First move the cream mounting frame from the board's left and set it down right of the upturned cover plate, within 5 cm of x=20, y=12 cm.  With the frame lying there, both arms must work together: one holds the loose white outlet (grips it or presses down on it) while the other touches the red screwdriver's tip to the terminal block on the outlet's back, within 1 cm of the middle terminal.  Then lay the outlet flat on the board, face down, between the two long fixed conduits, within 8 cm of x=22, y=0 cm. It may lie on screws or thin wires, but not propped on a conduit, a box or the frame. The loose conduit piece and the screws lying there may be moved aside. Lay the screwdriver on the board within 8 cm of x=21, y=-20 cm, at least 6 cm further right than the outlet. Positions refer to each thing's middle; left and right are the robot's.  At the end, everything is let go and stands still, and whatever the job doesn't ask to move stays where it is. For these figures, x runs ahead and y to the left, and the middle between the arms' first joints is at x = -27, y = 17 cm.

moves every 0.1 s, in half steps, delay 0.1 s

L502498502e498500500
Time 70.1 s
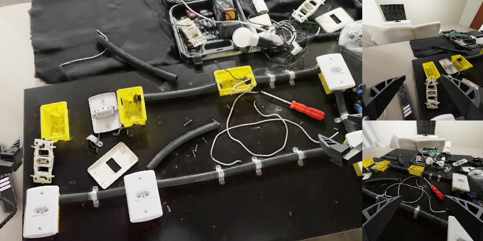C564 R586675330456559568585502553089e622605214 L403671322505558581600502493090e439665209

L505494507502502500500e492498498
L509486516506504503500e484498499
L512482523505506505500e476496497
L517482526505508505500e468494498
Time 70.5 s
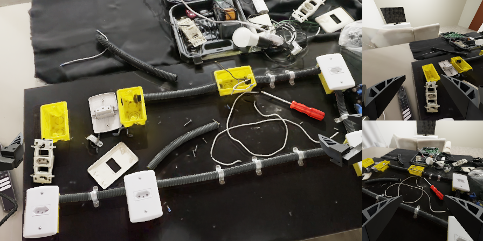C564 R586675330456559568585502553089e622605214 L404668325506556583600504491090e437664209

L521478530507508503500e462490497
L526478534507510503500e458488496
L530480532507510505500e452486497
L533484531506510503500e448482494
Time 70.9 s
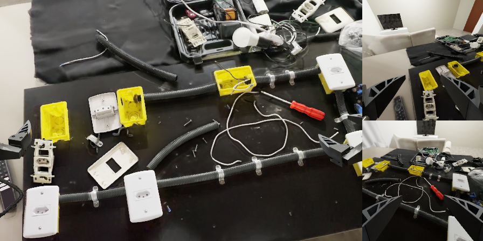C564 R586675330456559568585502553089e622605214 L410663332509551586599507485090e429662208

L535494527502510500500e446478496
L532502523500508500500e444476495
L533510517498508502500e444472493
L531522510494506501500e442468493
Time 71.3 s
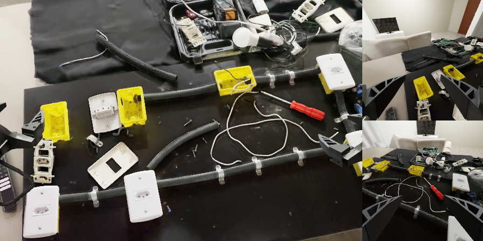C564 R586675330456559568585502553089e622605214 L417663337515550585598506480090e418657207

L526534505490502498500e444464495
L517544495486500497500e446462494
L511554488482500499500e448460494
L500560480480496500500e450458494
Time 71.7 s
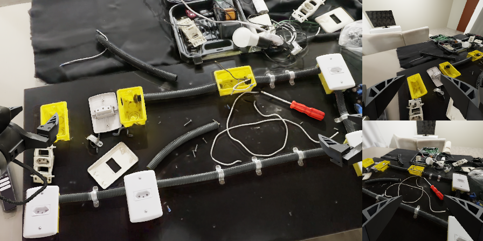C564 R586675330456559568585502553089e622605214 L422671336517557581598501479090e408650205

L493564472477494502500e452458493
L486568465477492502500e456458494
L479568459477490504500e461458492
L472568454475490503500e466460496
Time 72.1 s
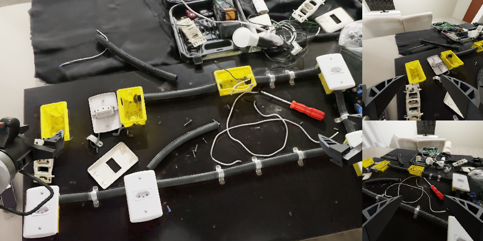C564 R586675330456559568585502553089e622605214 L420684330511569572599498486090e399642204

L470562454477490504500e470464496
L468554455478490506500e474466497
L471546458481492504500e478472498
L472536464485494505500e484476497
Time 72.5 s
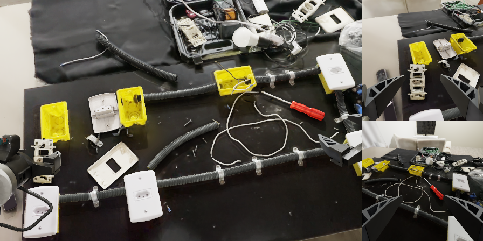C564 R586675330456559568585502553089e622605214 L414696320505579561600498493090e394636203

L477528471487494504500e488482498
L487516481491496502500e492490498
L493506495e496496499
hold
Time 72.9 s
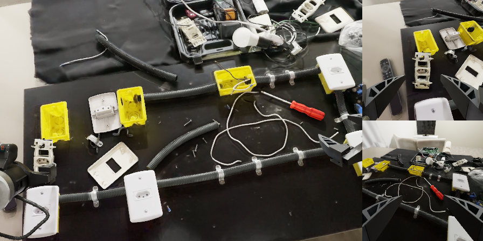C564 R586675330456559568585502553089e622605214 L412699317502583556600500496090e392633203

hold
hold
hold
L499514506500500500482
L499528514500500500482
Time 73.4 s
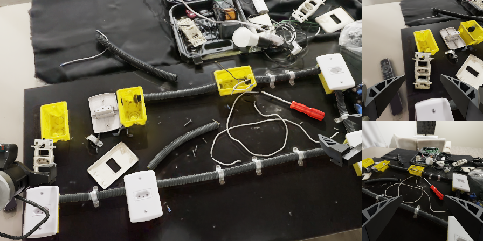C564 R586675330456559568585502553089e622605214 L411700317502583556600501496083e393634205

L505544527500500498490
L507554538e508516540
L506542532e503506535
L502522523
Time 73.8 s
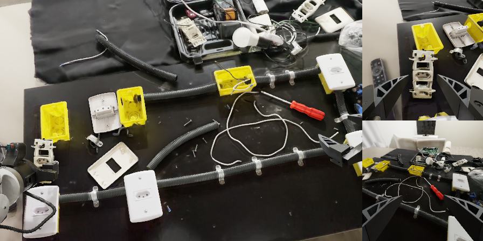C564 R586675330456559568585502553089e622605214 L411710322502583555600500496073e394637209

L501510516
L504508509
L503504505
L504502503
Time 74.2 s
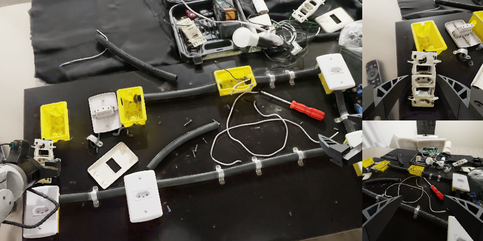C564 R586675330456559568585502553089e622605214 L411712324502583555600500496073e395637212

hold
L504500503
L504500503
hold
hold
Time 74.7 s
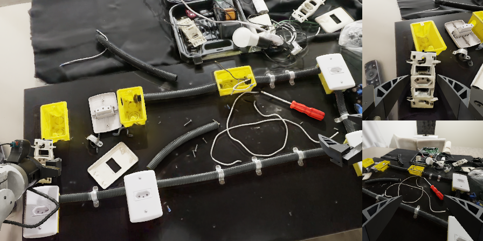C564 R586675330456559568585502553089e622605214 L412712324503583556600500496073e395638212

hold
L500500500500500500460
L500500500500500500460
L500500500500500500460
L500500500500500500460
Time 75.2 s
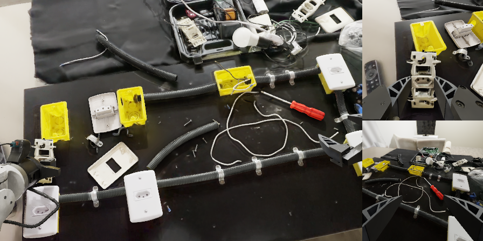C564 R586675330456559568585502553089e622605214 L412712324503583556600500496045e395638212

L500498500500500500460
L500500500500500500460
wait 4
L500474500
L500450500
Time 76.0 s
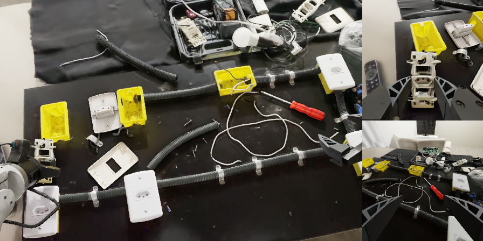C564 R586675330456559568585502553089e622605214 L412711324503583555600499496045e394637212

L517420509502506502490
L536408513502510502490
L574432531504520501490e487478536
L597466537504530499490e493482556
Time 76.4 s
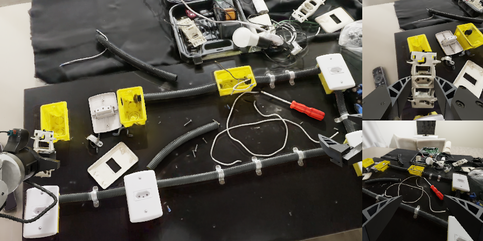C564 R586675330456559568585502553089e622605214 L420697326507583555599500489045e393635215

L605486537502534500490
L602492540502532500490
L610498540500530500490
L609498539502530500490e519492579
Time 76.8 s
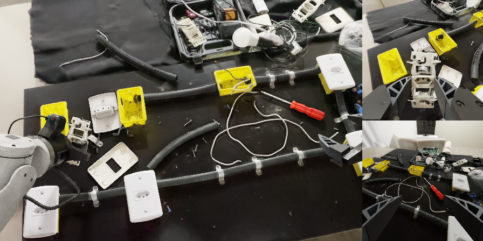C564 R586675330456559568585502553089e622605214 L441696333519583552594500466045e395635227

L612496540502532498490e519482583
L602494540502532502490
L606492543502530500490
L610496540500530500490
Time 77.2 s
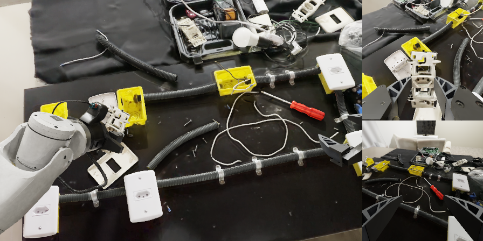C564 R586675330456559568585502553089e622605214 L464697340531583546584500445045e401633243

L607508537502532500490e544472586
L607518537502534500490e550466587
L566538527502522502490
L541548520502508502490
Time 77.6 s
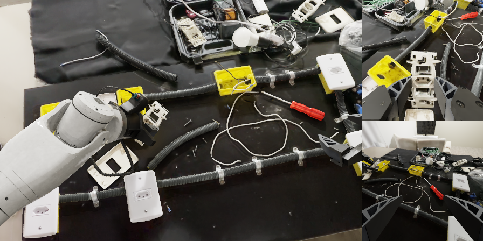C564 R586675330456559568585502553089e622605214 L484701347540582540571500429045e410631256

L515554505
L509544498
L500532498
L501524496
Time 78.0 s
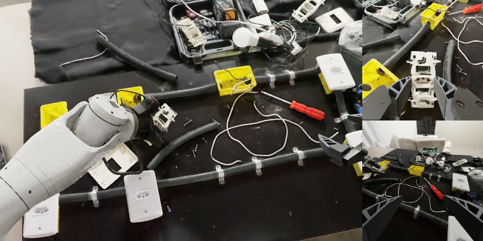C564 R586675330456559568585502553089e622605214 L485710348539583539570500429045e415632259

L502514498
L500512498
L500506498
L500504498e497492504
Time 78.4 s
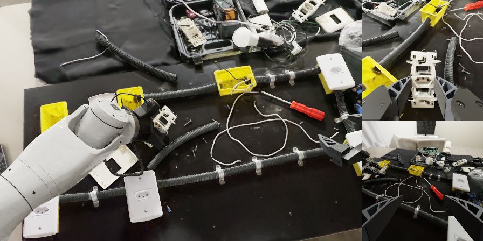C564 R586675330456559568585502553089e622605214 L486712348540583539570500429045e416633260

Le497492504
L496500501
L496500501
hold
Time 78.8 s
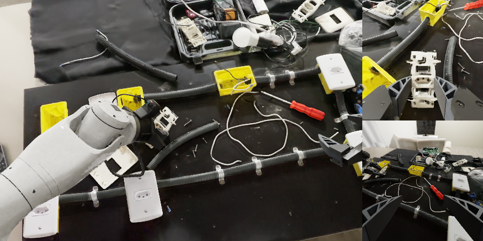C564 R586675330456559568585502553089e622605214 L486712347540583539570500429045e416632260

hold
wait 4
R502508509498496498462 L500500500500500500514
R505518515499492496462 L500500500500500500512
R511530527497484493476 L488476489500500500510
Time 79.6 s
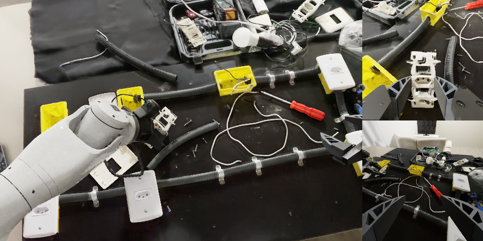C564 R587676332455560566583501555057e623605219 L486712347540583538570499428053e414632259

R514540533494480491494 L470454484
R517542540494482489500 L456438487502486498500
R515540538496482489500 L446434494504472499500
R516542536496480489500 L440448503504458499500
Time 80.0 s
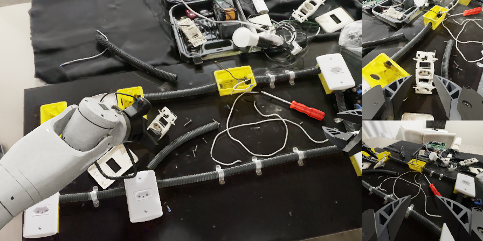C564 R589684339451565558575498566052e624603233 L478701345535583544577501436055e409631255

R515542538494480489500 L450462507502452498500e486516469
R515542538494480489500 L456480508501450496500e498516479
R516544536494480489500 L452484515504452499500
R518546534494480487500 L450496515502452498500
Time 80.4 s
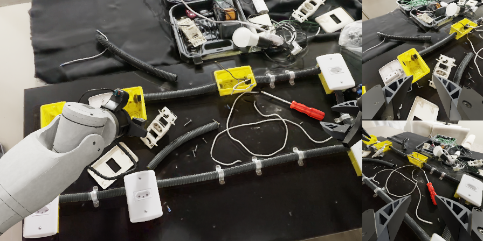C564 R592692346447570549564495577052e621599252 L465695348516581556595503470055e407635249

R518544534494480487500 L457504512503452496500
R518544534494480489500 L454516516503450496500
R517546536494480487500 L450528517503450496500e528524503
R514540531494484489500 L459528512501458496500e525516507
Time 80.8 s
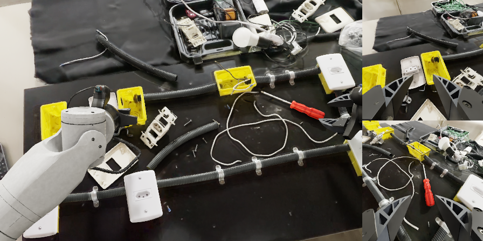C564 R595701354447575538552493585052e613600270 L453697352495579561600501507055e411641247

R512532525496486491500 L468524510500468498500
R509522518499490494500 L482516507500478498500
R506514513499494496500 L489512504500484500500
R503506507 L497506504500492500500
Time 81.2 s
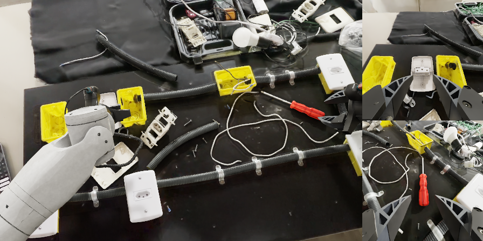C564 R597706357447578533545493589052e606604279 L448700354484579559597501525055e414643248

R501502504 L502502500
hold
hold
hold
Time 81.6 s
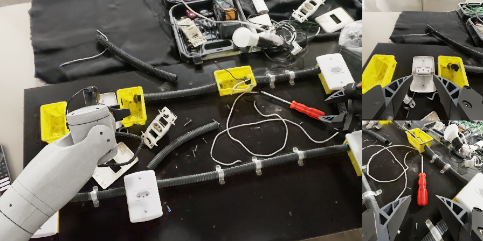C564 R597706358448579533545493589052e604606280 L447701354483579559597501526055e416643249

hold
R486518508500500500488 L499522516
R473536515498502502488 L494542531
R471538515498500502493 L492546531
R477532512 L495536527
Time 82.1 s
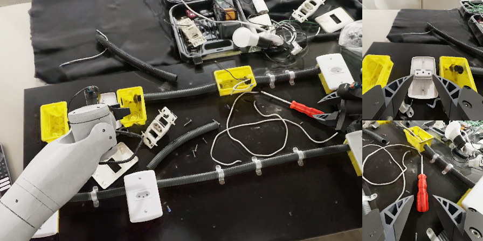C564 R593711360447578532546494589040e601610282 L446707358484579559597500526055e418643251

R486522508 L498524520
R489516504498502500500 L497516514
R497506504 L500506508
L501502504
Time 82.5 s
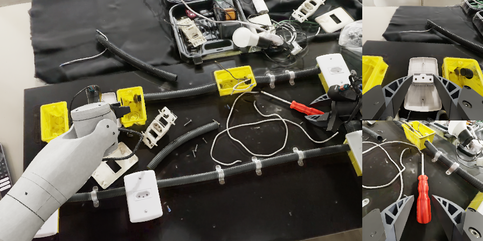C564 R591714361447579532546495589040e598613284 L446711361484579559597500526055e420643253

hold
hold
hold
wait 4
R500500500500500500460 L500500500500502500460
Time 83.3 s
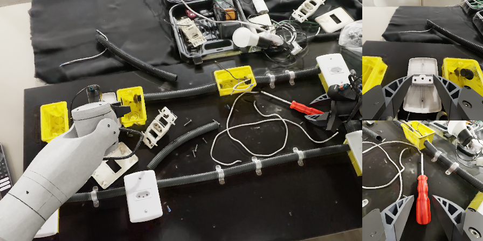C564 R591714361447579532546495589040e598613284 L446711361484579559597501526055e421643253

R500500500500500500460 L500500500500502500460
R500500500500500500475 L496500499500500500460
R500500500500500500475 L496500499500500500460
R500500500500500500475 L498500500500500500460
